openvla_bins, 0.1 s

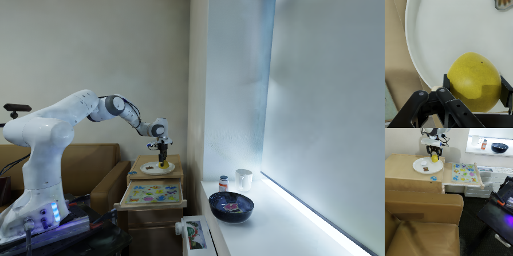R -217 270 1416, 0 99 15, 12 -15 98, 61. Camera 506, 0 -99 -13

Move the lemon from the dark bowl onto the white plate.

128 131 128 128 127 129 61
